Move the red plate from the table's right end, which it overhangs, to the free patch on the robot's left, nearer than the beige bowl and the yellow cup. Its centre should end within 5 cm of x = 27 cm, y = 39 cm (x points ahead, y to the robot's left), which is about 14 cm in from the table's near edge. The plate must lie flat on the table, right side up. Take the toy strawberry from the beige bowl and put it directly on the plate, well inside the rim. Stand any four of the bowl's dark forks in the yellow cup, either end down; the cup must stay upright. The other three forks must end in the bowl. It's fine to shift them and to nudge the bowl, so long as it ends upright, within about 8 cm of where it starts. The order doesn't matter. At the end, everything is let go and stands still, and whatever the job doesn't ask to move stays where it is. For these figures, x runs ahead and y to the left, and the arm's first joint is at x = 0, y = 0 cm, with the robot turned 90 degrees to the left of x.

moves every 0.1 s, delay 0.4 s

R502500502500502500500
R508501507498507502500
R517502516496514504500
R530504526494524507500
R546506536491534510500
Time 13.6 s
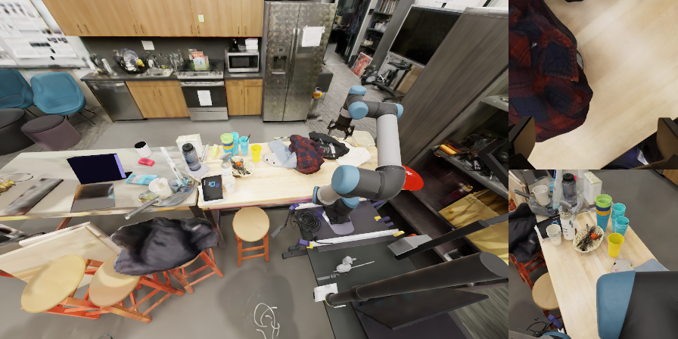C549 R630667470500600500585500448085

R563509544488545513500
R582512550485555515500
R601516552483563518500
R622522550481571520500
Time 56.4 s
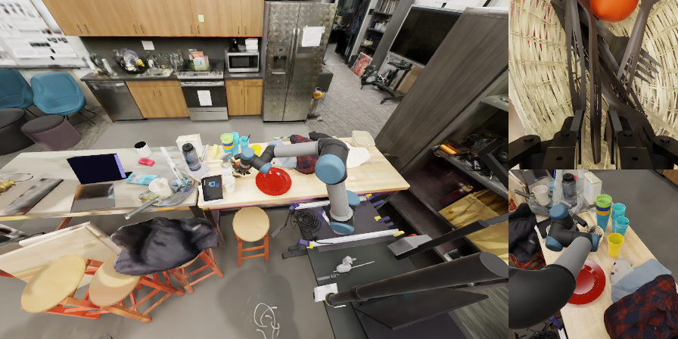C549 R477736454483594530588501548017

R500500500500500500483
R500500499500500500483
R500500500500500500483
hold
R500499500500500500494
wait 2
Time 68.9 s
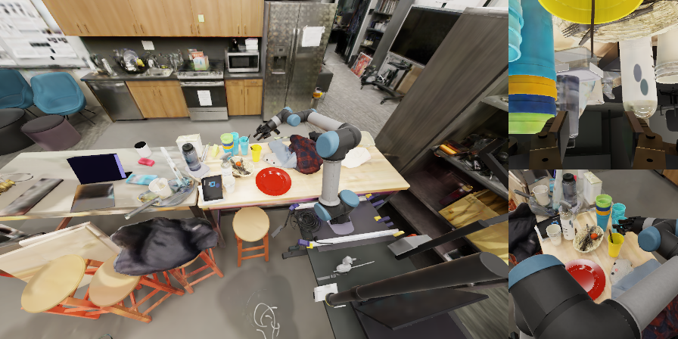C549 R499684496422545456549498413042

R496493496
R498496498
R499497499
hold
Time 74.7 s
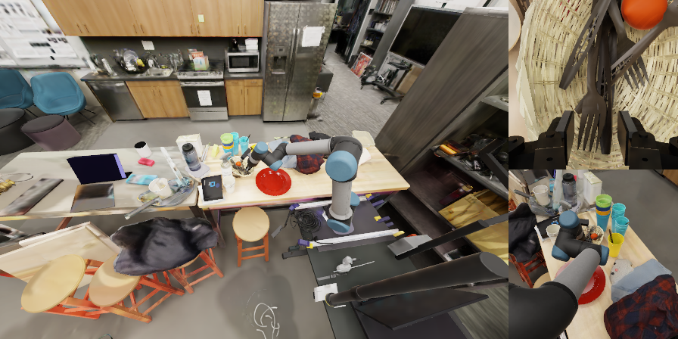C549 R485731455468593520549498587032

R496508503
R497507503
R497506503
R497506503
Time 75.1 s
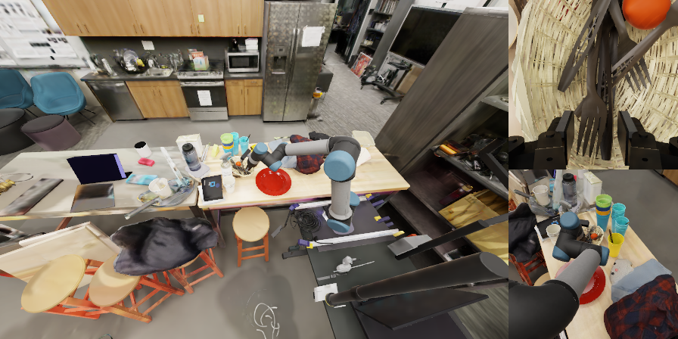C549 R485733456468593520549498587032

R497506503
R497506503
R497506503
R497505503
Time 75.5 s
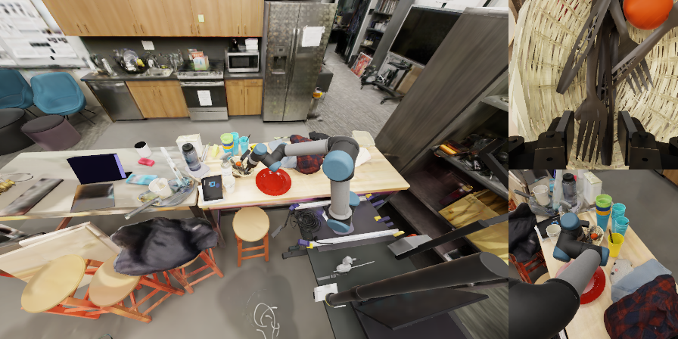C549 R484734456468593520549498587032

R498505503
R498505502
R498505502
R498506502
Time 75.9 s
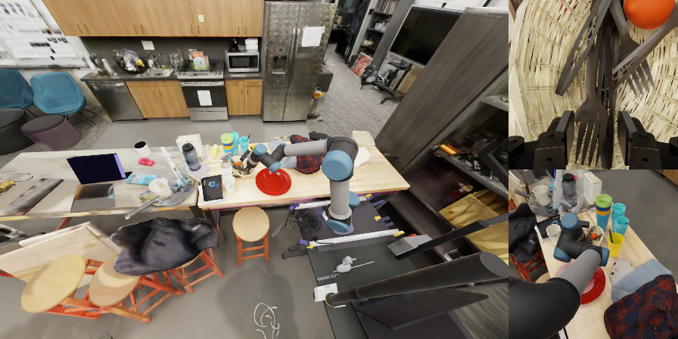C549 R484735456468593520549498587032

R498506502
R498505502
R498504502
R499503502
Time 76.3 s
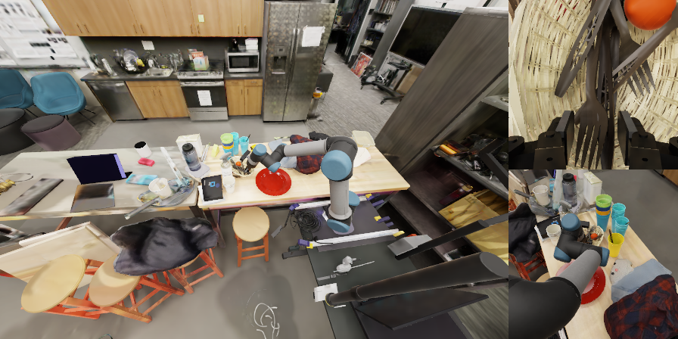C549 R483736456468593520549498587032

R499503502
R499502502
R499502502
hold
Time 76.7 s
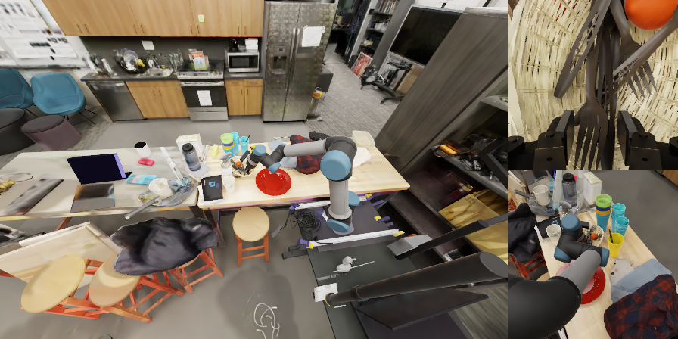C549 R483737456468593520549498587032

hold
hold
hold
hold
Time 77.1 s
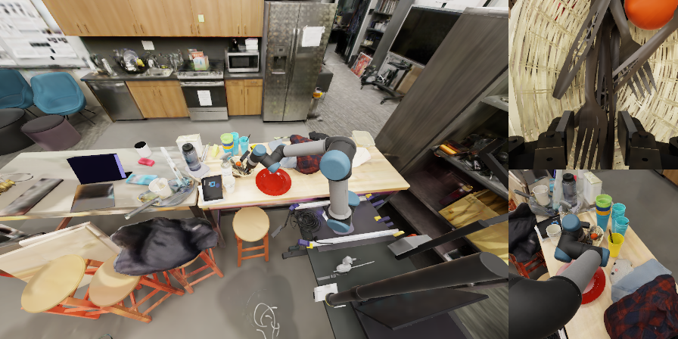C549 R483737457468593520549498587032

hold
R500499499499500500468
R500499499499500500468
R500499499499500500468
hold
R500500500500500500480
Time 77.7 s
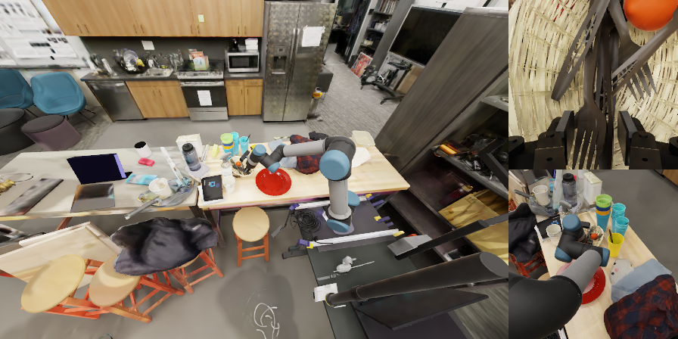C549 R483737457468593520549498587032

R500499500500500500492
R500499500500500500492
R500499500500500500492
hold
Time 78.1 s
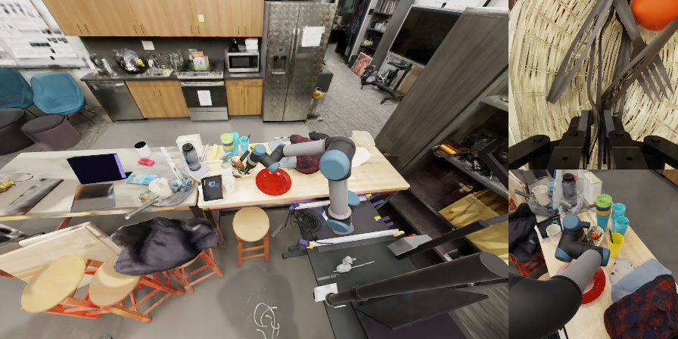C549 R483737457468593519549499587008

hold
hold
hold
hold
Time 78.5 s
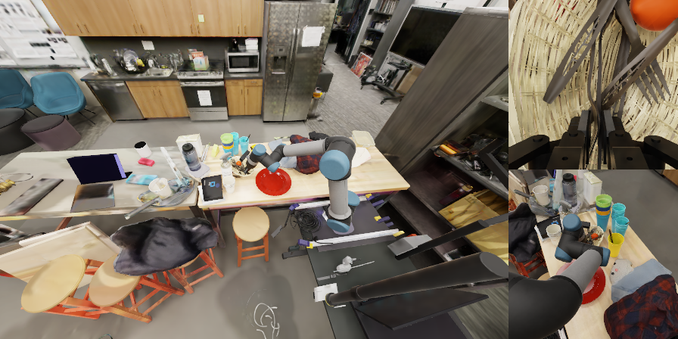C549 R483737457468593519549499587008

hold
hold
hold
R502495499498500496492
R503490498496500492492
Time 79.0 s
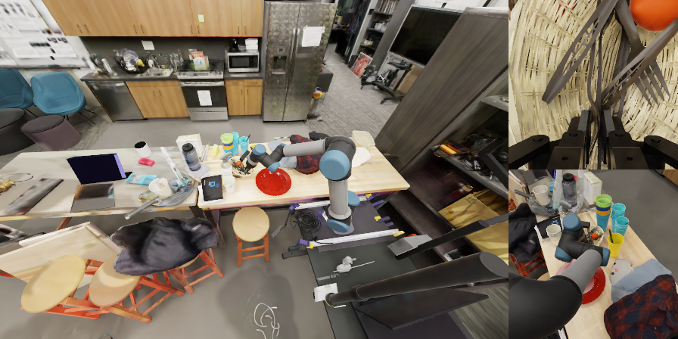C549 R483737457468593519549499587008

R509483495492500486492
R514477491490500482492
R518478489490500483492
R520480487492500485492
R521483487493500488492
R518487488495500491492
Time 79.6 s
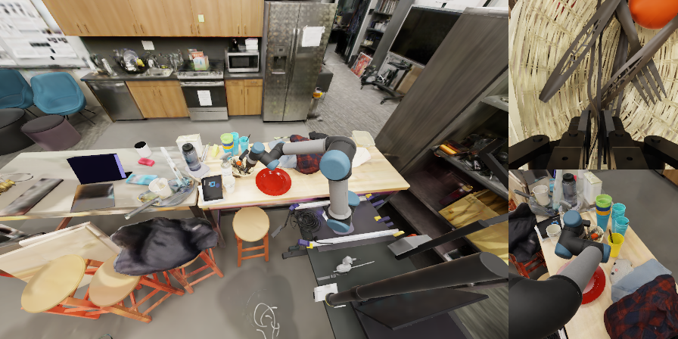C549 R484735456475596515549499587008

R518489488496500493492
R518491488497500494492
R519491488497499495492
R517493489498499496492
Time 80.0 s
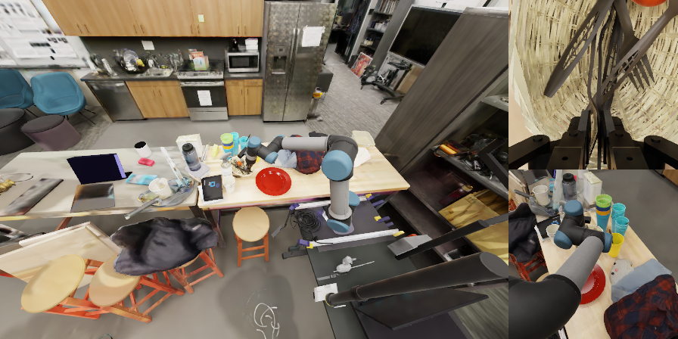C549 R489730454487599509549499587008

R522484489497499496492
R527476489497500495492
R529457495498500496492
R529440501498500497492
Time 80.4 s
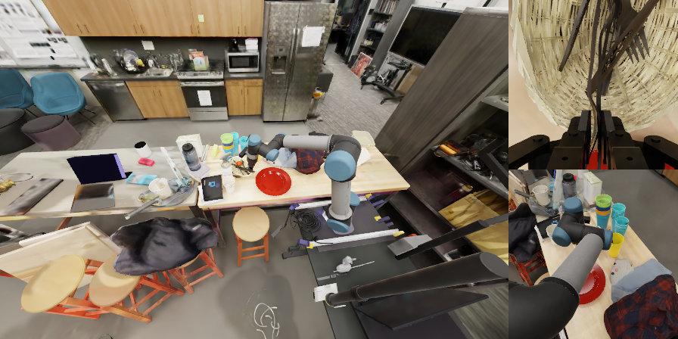C549 R493727451492599506549499587008

R527426508
R525417512
R524412514
R518432511
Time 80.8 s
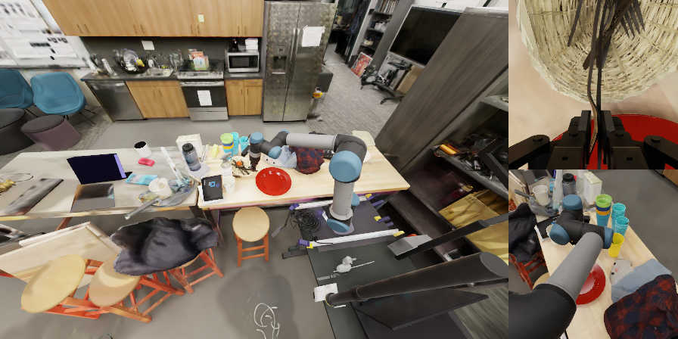C549 R499720449495600504549499587008

R518431512
R518429512
R520422514
R516438511
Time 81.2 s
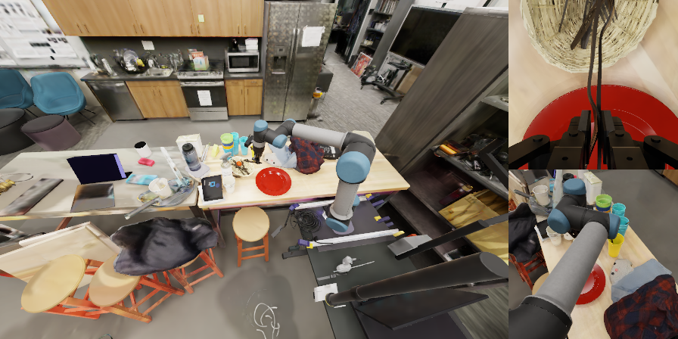C549 R505700453496600503549499587008

R511456507
R507475504
R503488502
R502495501
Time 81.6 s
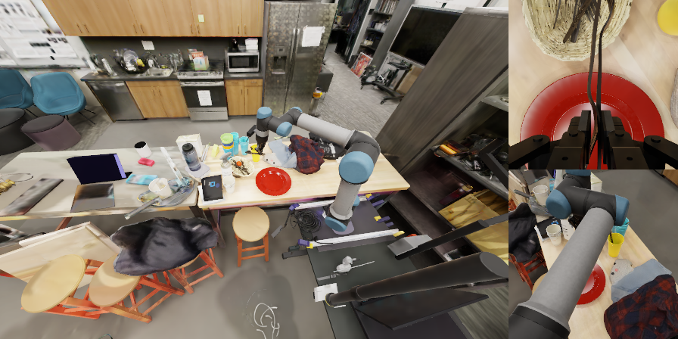C549 R509683456496600503549499587008

hold
hold
hold
hold
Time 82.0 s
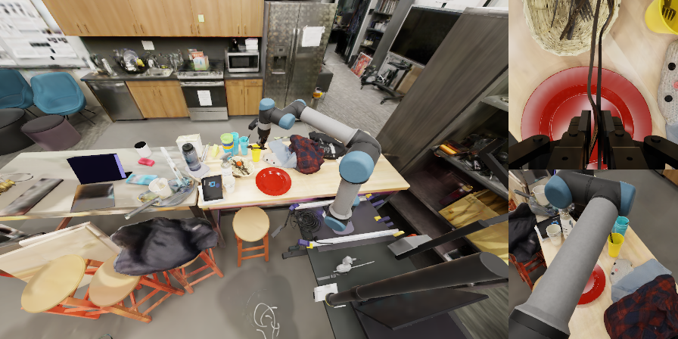C549 R511677457496600503549499587008

hold
R499501500499502500492
R497502503494508500492
R494504507486516501492
R490504512477527501492
R487503518469538501492
R484500525461549500492
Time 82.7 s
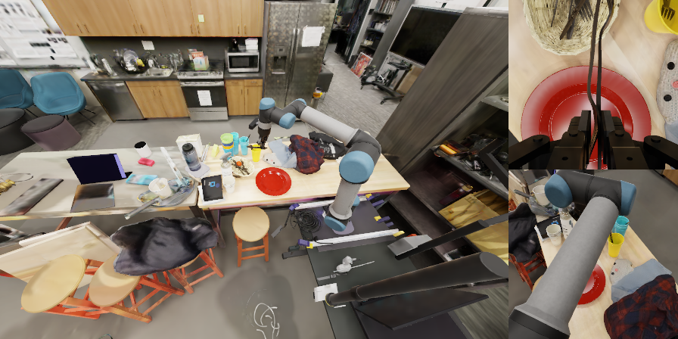C549 R511676457496600503550500587008

R482495533454558498492
R480488542448564496492
R480481552444568494492
R480475561442569492492
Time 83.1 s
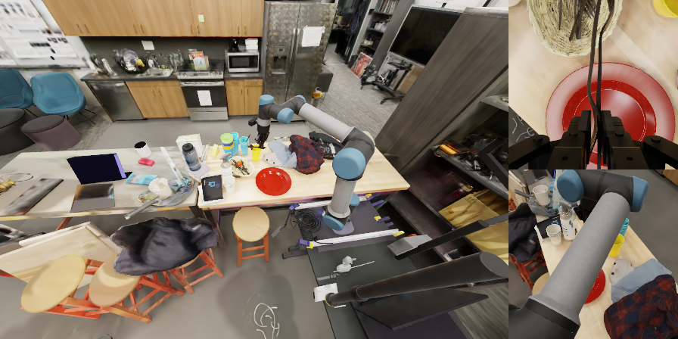C549 R508677460493599484569516571008

R483471569443567491492
R486470574445562490492
R490472573450554491492
R493476567457545492492
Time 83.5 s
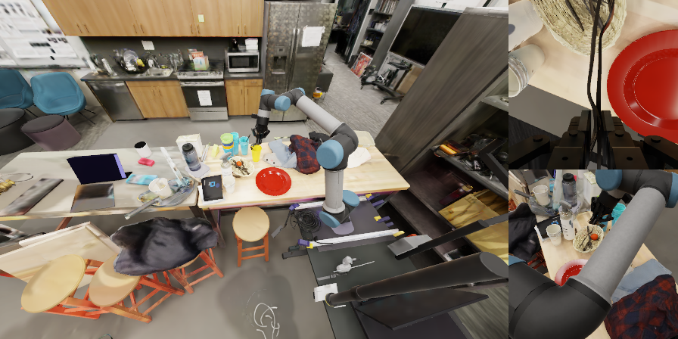C549 R504674469478584451593533514008

R496483553467533494492
R498490536478521496492
R499496522487512498492
R499500512493506499492
